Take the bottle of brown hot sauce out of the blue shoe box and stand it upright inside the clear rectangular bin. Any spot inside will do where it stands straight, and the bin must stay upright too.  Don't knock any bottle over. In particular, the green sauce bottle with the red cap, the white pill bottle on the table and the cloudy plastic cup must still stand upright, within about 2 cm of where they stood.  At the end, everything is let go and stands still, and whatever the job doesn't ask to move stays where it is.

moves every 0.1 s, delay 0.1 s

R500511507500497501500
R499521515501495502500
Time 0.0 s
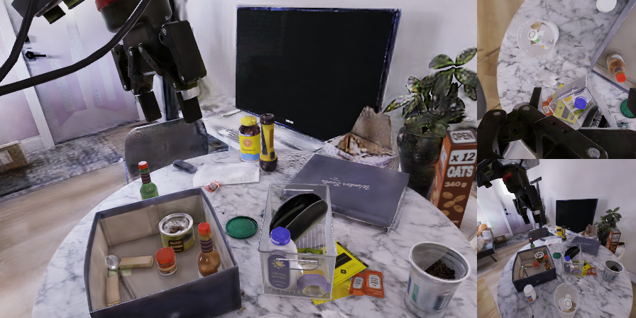C528 R479536348518598488430522568087e382455272

R499533523501490503494
R499541529502487505494
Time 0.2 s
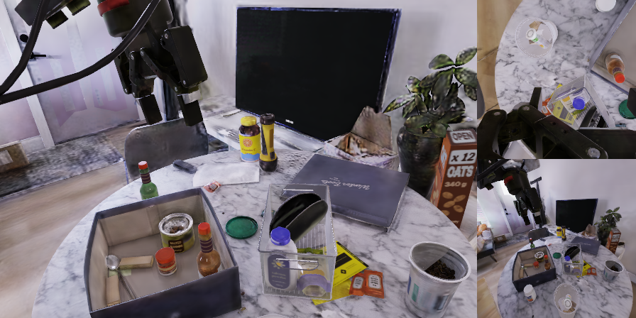C528 R479541351518598488427521565083e384454274

R499540528502486506500
R499541528502485507500
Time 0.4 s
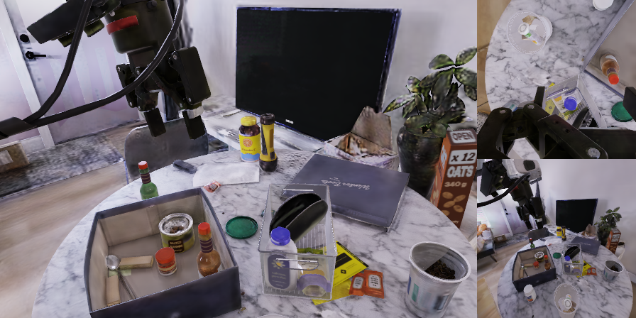C528 R479546354517598489423520561081e387453276

R500540528503483507500
R500534525503485506500
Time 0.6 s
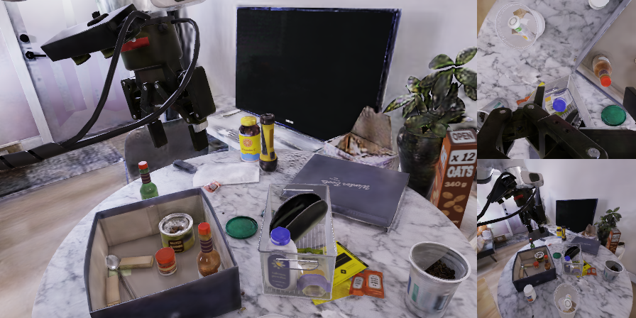C528 R478552358514599491418517555081e390452279

R500536525503484507494
R500537526503483507494
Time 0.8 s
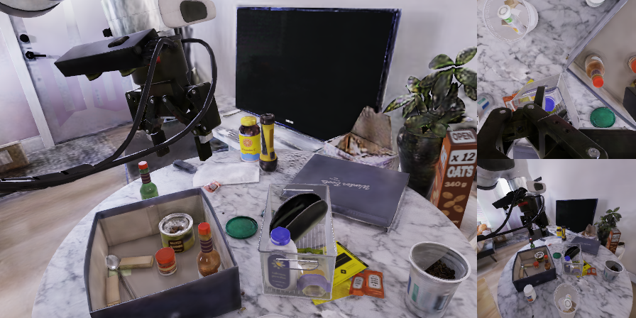C528 R478558362511599493413513547077e395451282

R500532522503485506500
R501535523503485506500
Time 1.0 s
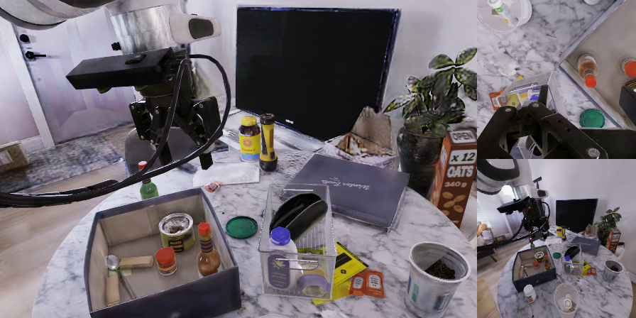C528 R478562364509599494410511542075e398451285

R501538524503484506500
R502536523503485506500
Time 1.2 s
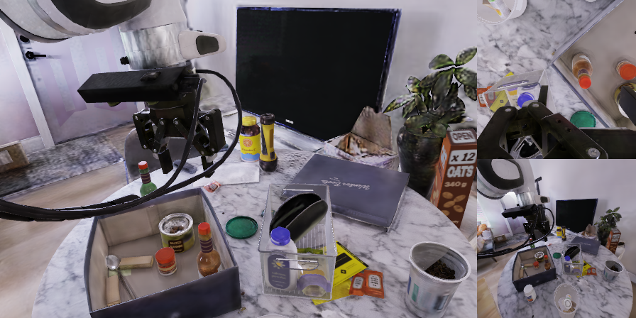C528 R477569368506600496406507534075e402451289

R502538522503486506494
R503536520503488505494
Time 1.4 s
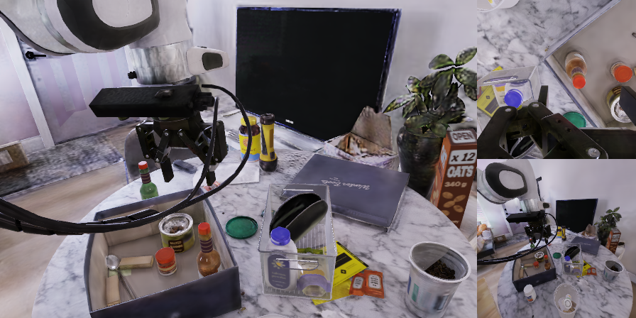C528 R477574370504600497404504528071e405451293

R504532519502490504495
R505527518502492503500
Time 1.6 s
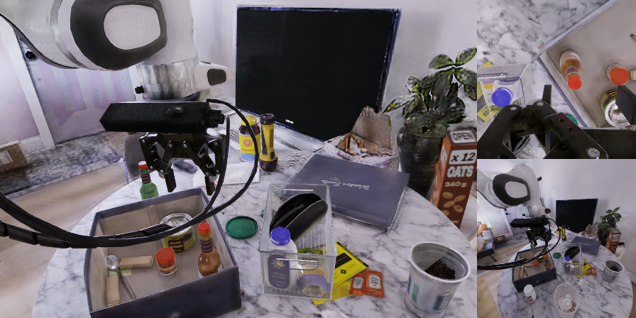C528 R476580372502600498403502523068e408452297

R506518515502494502500
R506515512502496501500
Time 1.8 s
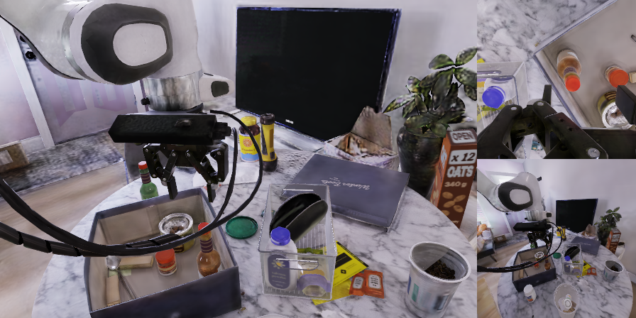C528 R476582373501600498402501521068e410452299

R506512509502497501500
R505511508
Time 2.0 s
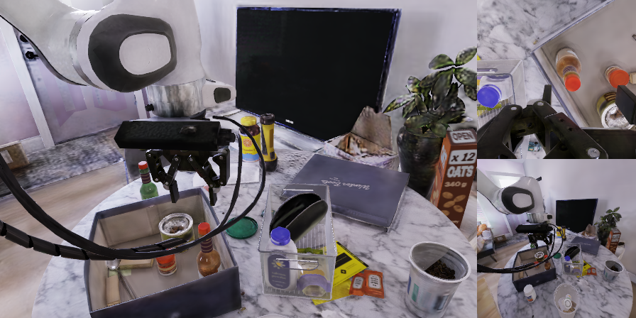C528 R477584374500600498402501520068e411453301

R504510508
R504509508
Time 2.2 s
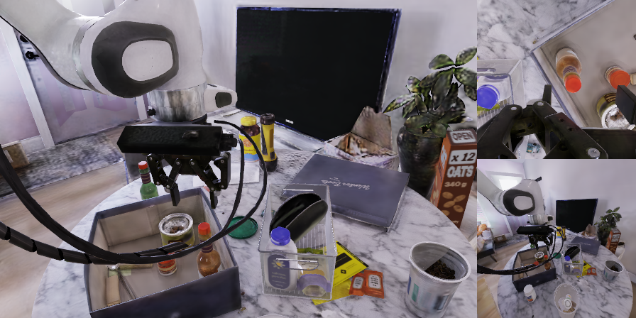C528 R477586374500600498402500519068e412453302

R504509508
R504509507
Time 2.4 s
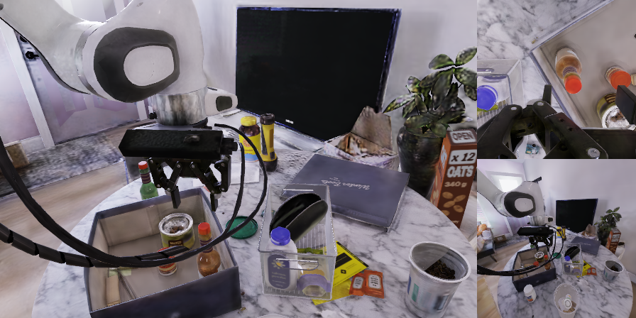C528 R476588374500600498402500519068e413454303

R505507507
R504504506
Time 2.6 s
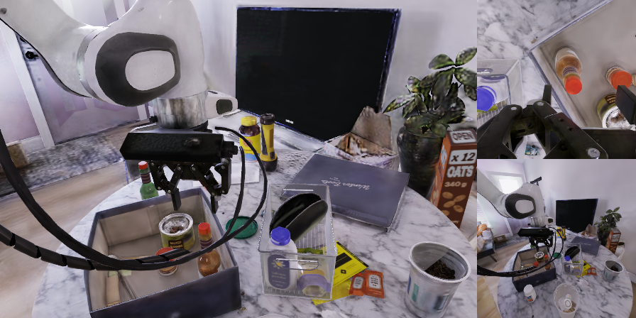C528 R477589375500600498402500519068e414454304

R504501506
R504500506
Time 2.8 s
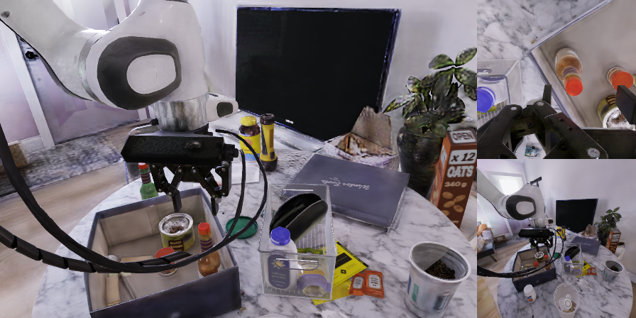C528 R477590375500600498402500519068e414454304

R504499506
R504499506
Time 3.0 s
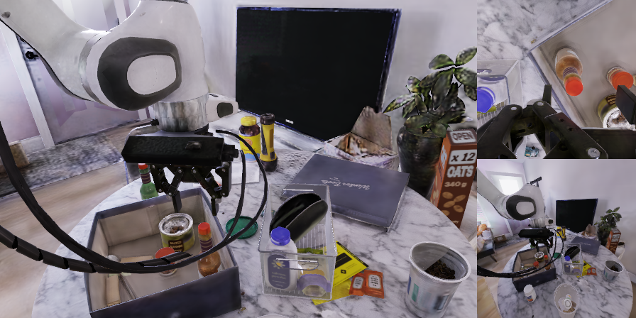C528 R477590375500600498402500519068e414454304

R504499504
R503500502
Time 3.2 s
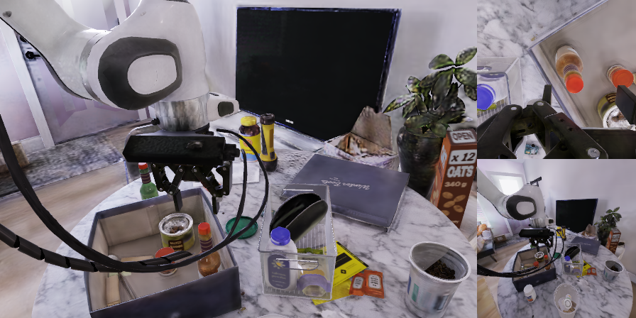C528 R477589376500600499402500519068e414454305

hold
hold
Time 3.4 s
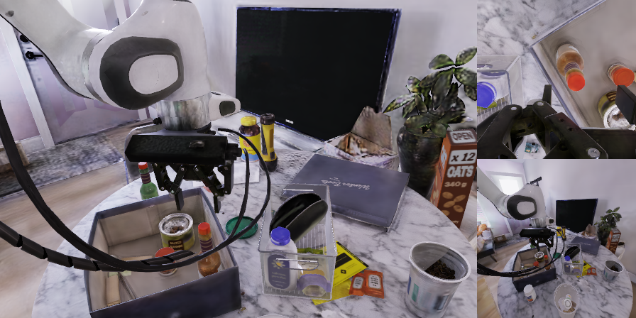C528 R478589376500600499402500518068e414454305

hold
hold
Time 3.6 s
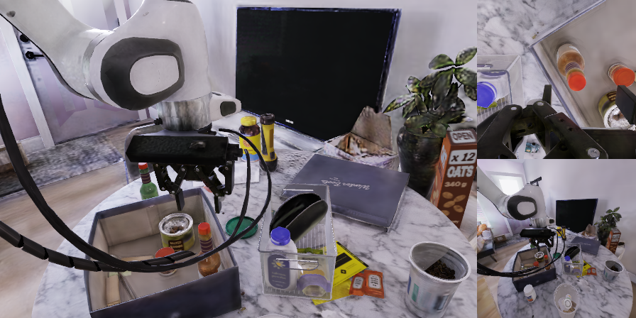C528 R478590376500600499402500518068e414454305

hold
R500510502
R501520504
R501532504
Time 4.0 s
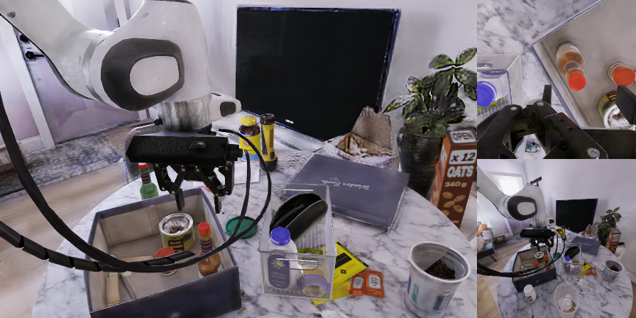C528 R478592377500600500402500518068e416455307

R501538504
R501535503
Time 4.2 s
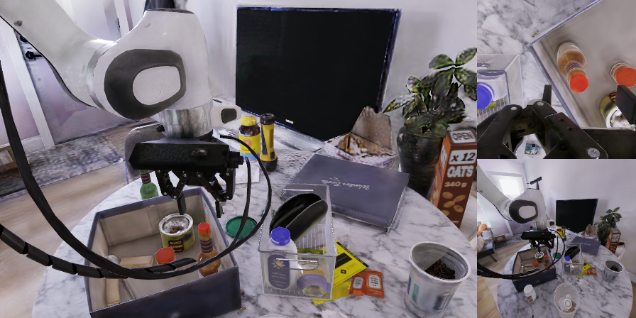C528 R478596377500600500402500519068e417456309

R500531502
R500524502
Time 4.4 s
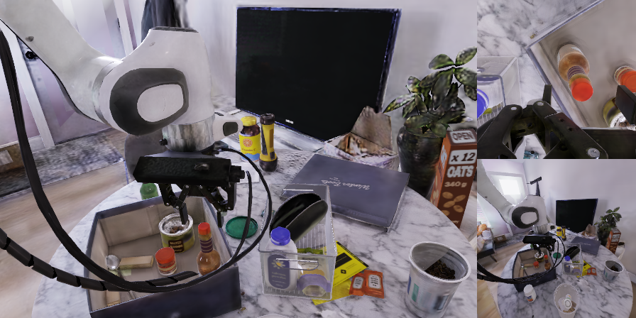C528 R478601377500600499402500519068e420457312

R500519503
R500515503
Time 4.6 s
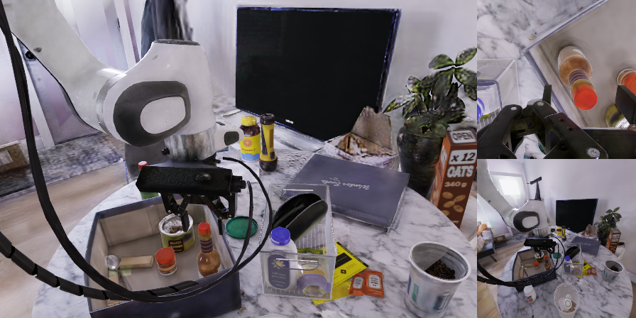C528 R478604377500600499402500519068e421459315

R499512503
R499511503
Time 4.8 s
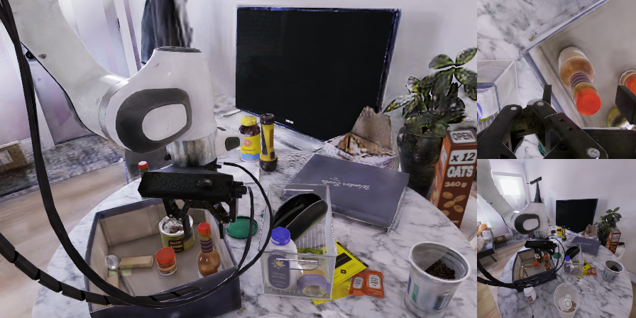C528 R479606377500600499402500519068e422459316

R498510502
R498510502
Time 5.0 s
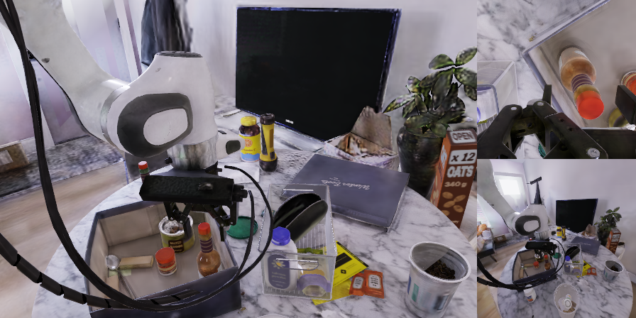C528 R479608377500600499402500519068e423460317

R498510503
R498507503
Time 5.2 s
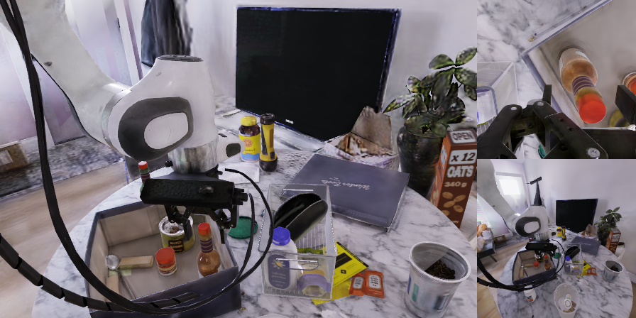C528 R479610377500600499402500519068e424461318

R498505503500500500460
R498502503500500500460
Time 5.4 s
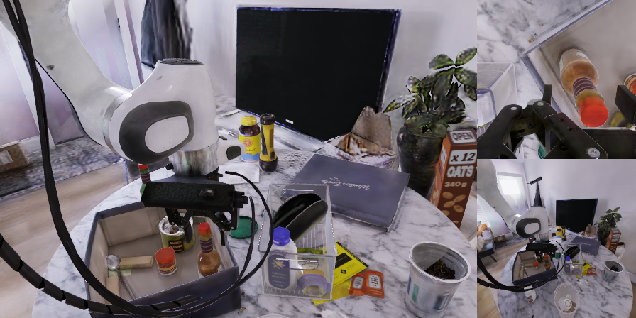C528 R479610377500600499402500519060e424461319

R497501503500500500460
R497500503500500500460
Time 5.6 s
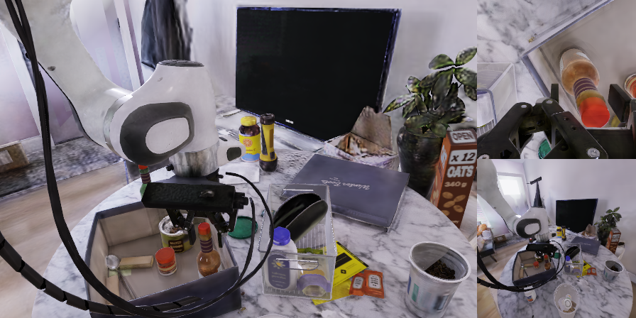C528 R479610377500600499402500519046e424461319

R497500502500500500460
R498500502500500500462
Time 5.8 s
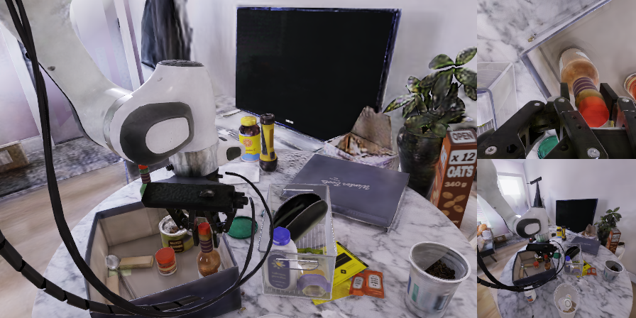C528 R479610377500600499402500518027e424461319

R499500501500501500472
R499500500500501500473
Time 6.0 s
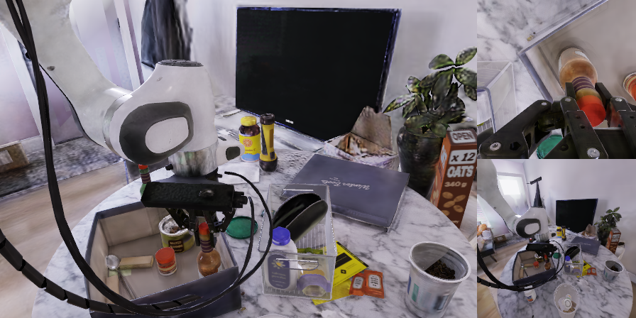C528 R478610378500600499402500518026e424461319

R499500500500501500473
R500500499500501500473
hold
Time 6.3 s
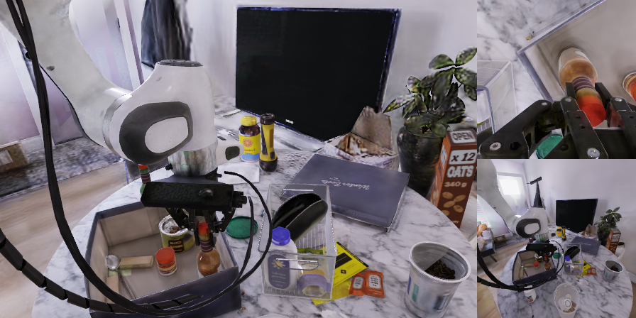C528 R478610378500600499402500518026e424461319

hold
hold
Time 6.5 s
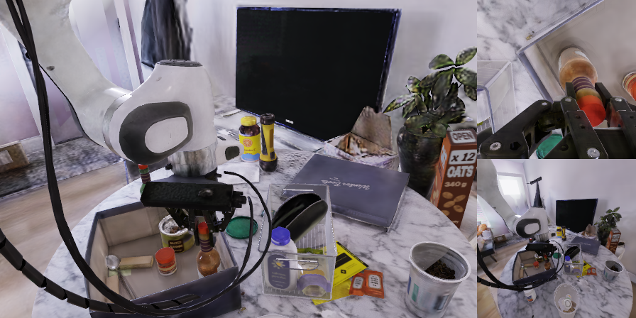C528 R478610378500600499402500519026e424461319

hold
hold
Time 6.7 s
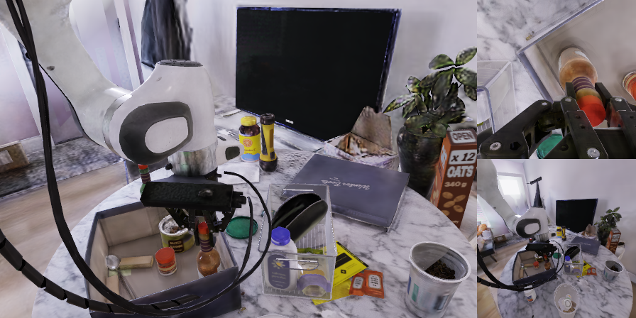C528 R478610378500600499402500519026e424461319

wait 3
R500486499
R500472499
R500449499
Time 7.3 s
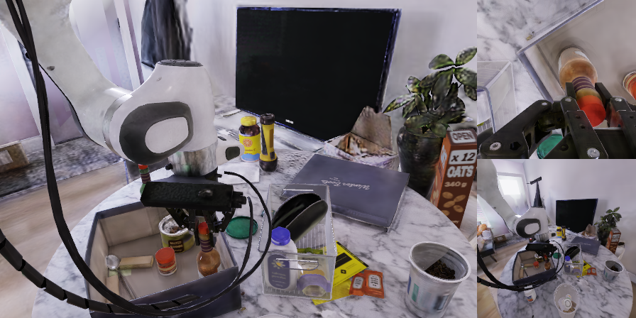C528 R479609378500600499402501519026e424461318

R499427499
R498410499
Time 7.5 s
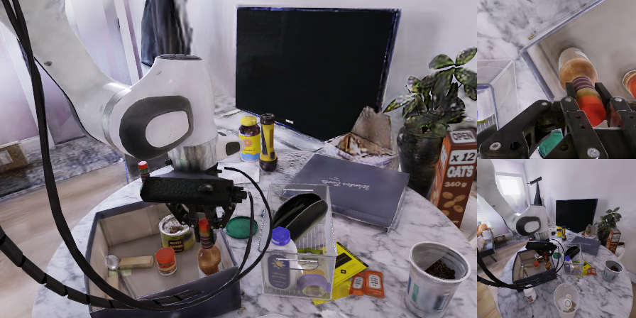C528 R479604378500600499402501519026e422459315

R497426498
R496425496
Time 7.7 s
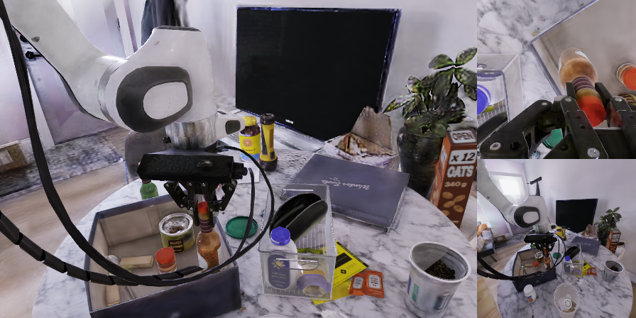C528 R480593379501600499402501519026e417456309

R498426496
R502420498
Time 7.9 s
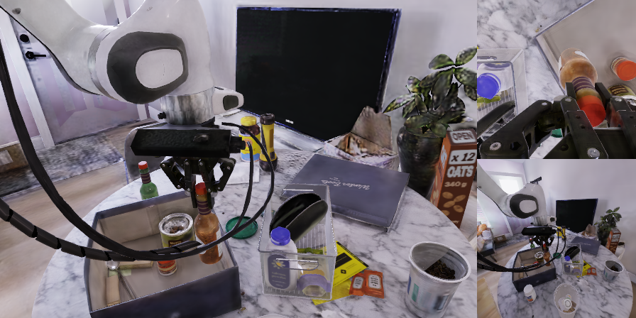C528 R480582378501600499402501519026e412453303

R515430505
R526444511
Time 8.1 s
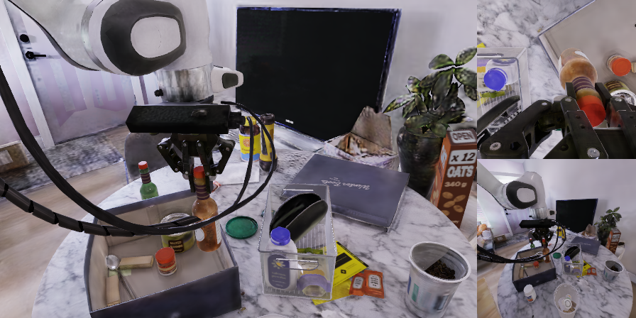C528 R481574379501600500402501519026e411453300

R534460515
R528476512
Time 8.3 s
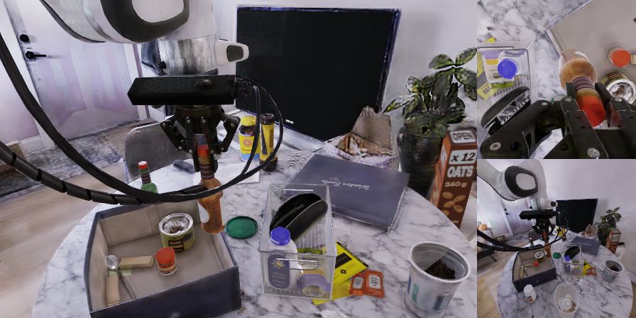C528 R485567381502600501402502521026e410453299

R532488515499497502490
R537495518499496503490
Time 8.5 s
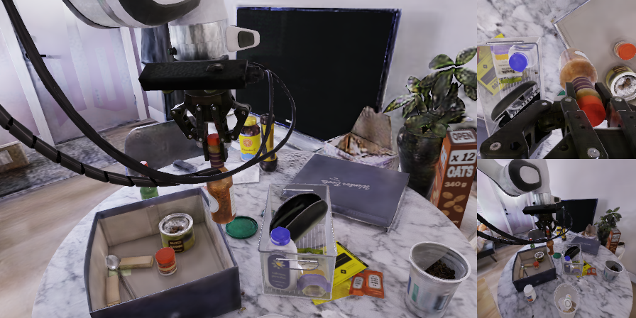C528 R489564382502600501402502521026e412453301

R542497521499495503490
R536497520499496503490
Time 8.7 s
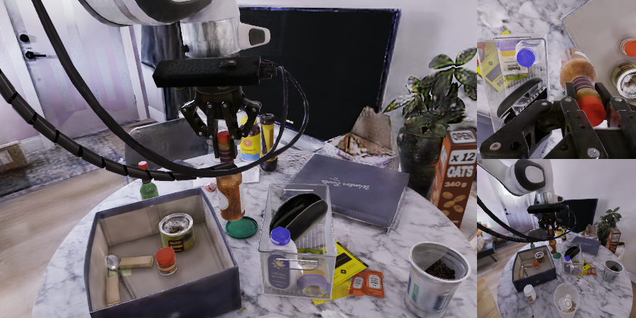C528 R495565384503600500402503521026e415454304

R537497522499496503490
R535497523500496504490
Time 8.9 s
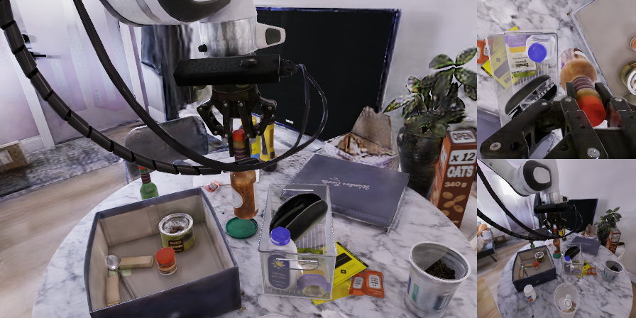C528 R502566386503600499402503520026e420456309

R534496524500496504490
R531495522501497504490
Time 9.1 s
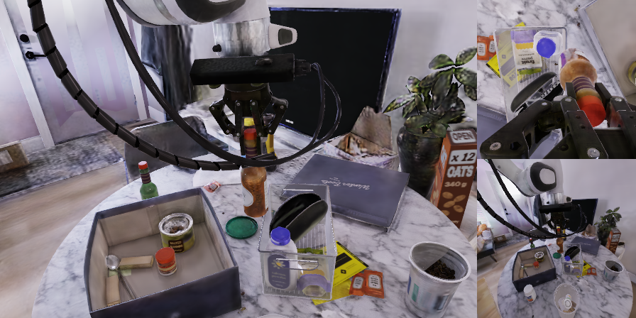C528 R506566388503600499402503520026e422458311

R523495519501497503490
R516497516501497503490
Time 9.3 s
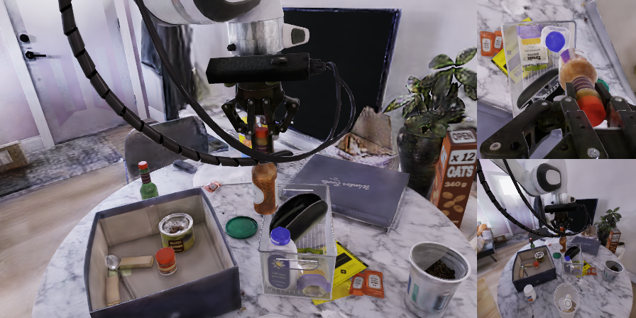C528 R511567390503600499402503520026e425460314

R511499514501496503490
R508500513501496504490
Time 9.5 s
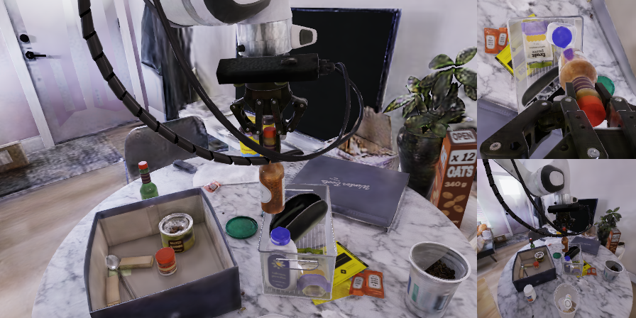C528 R513568391503600499402503520026e427461316

R506499511501497504490
R505499511501497504490
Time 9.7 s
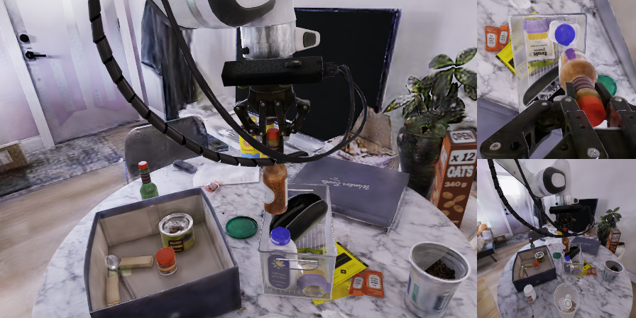C528 R515569392503600498402503520026e429462318

R505498510501497503490
R504497510501497503490
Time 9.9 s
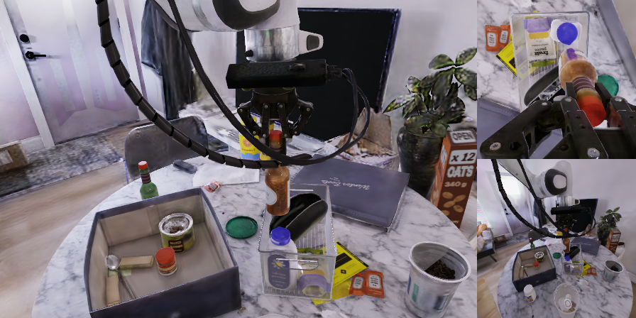C528 R516570392503600498402503520026e430463319

R504497510501497503490
R502495509501497503490
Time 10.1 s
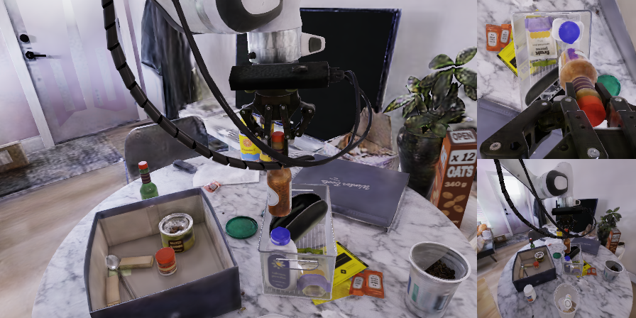C528 R517571393503600498402503520026e430464319

R501494508501496503490
R499492507502496503490
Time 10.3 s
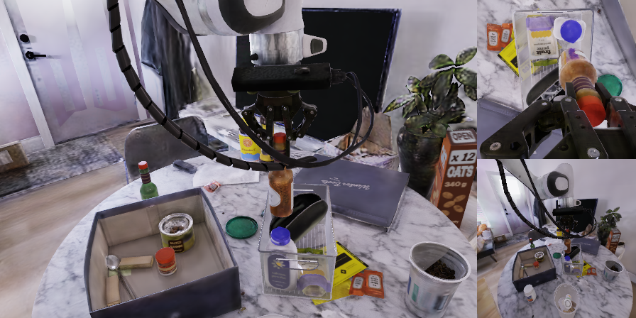C528 R517572393503600498402503520026e431464320

R497491507502497503490
R497491507502497503490
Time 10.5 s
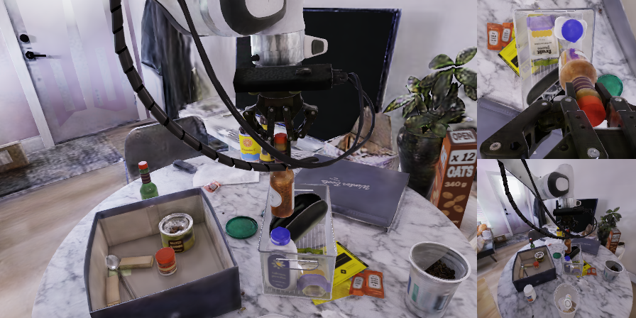C528 R517572393503600498402503519026e431464320

R497491507501497503490
R497492505501497503490
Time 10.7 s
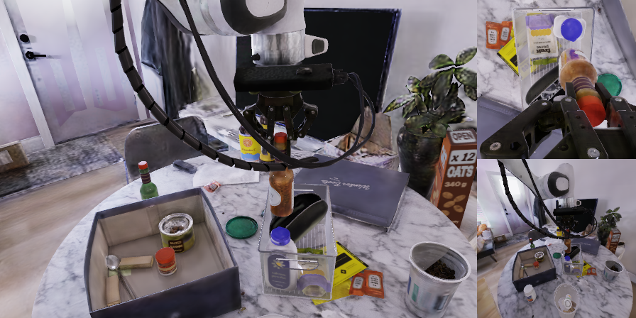C528 R517571394501600499402502518026e431464320

R498494504
R499498502
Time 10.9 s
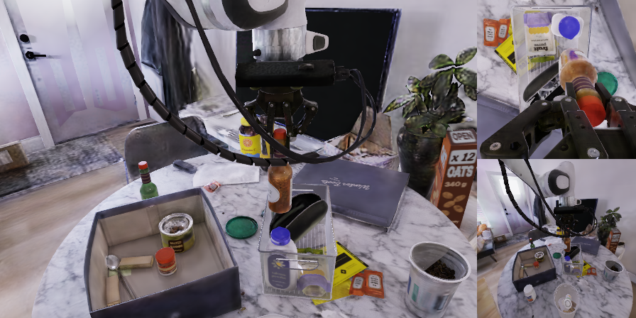C528 R517569395500600500401500517026e431464320

hold
R499502501
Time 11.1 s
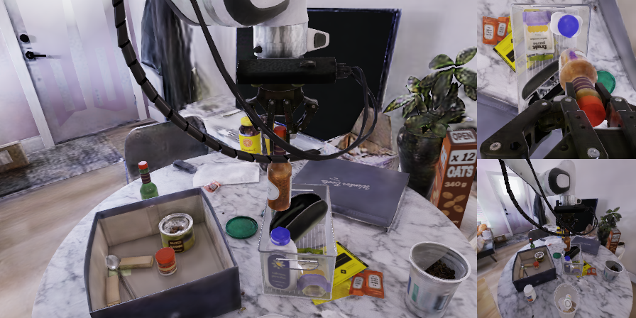C528 R517569395500600500401500516026e431465320

R499502500
hold
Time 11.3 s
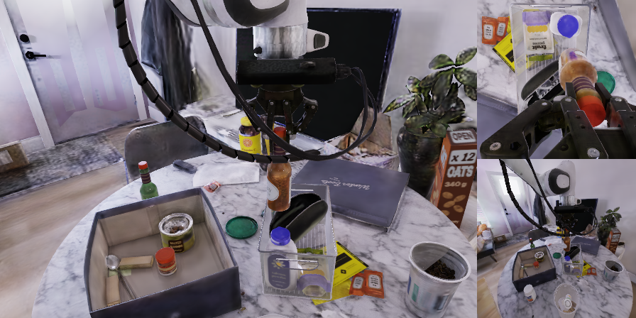C528 R517569395499600499401500516026e431465320

hold
hold
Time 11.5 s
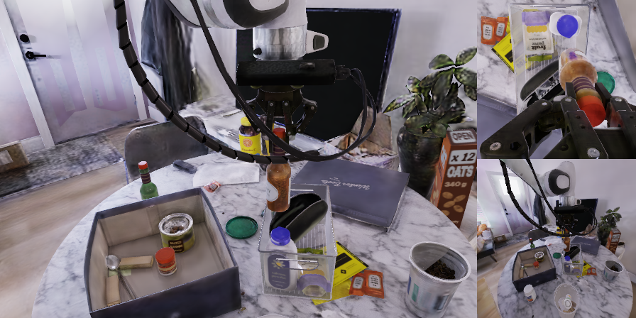C528 R517570395499600499401499516026e431465321

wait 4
R501509499
R502520499
R503534498
R504547498
